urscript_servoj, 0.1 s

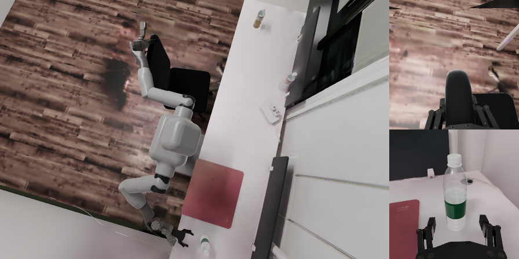R joints -51 20 41 -91 43 -17 28, 258 -582 157, 97 -19 -15, -19 -98 1, 71. L joints 68 7 -110 -60 -50 50 -27, -443 720 230, -3 73 -68, 97 19 16, 39. Camera 138 -68 1486, -5 16 -99, 96 29 0
servoj([-0.8943, 0.3578, 0.7093, -1.5914, 0.7539, -0.2983, 0.4909]) # right
rq_move(4) # right
servoj([1.1855, 0.1137, -1.9142, -1.0390, -0.8797, 0.8811, -0.4770]) # left
rq_move(116) # left

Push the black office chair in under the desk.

rq_move(0) # right
servoj([1.1352, 0.1793, -1.9493, -1.0497, -0.8990, 0.9250, -0.3534]) # left
rq_move(255) # left
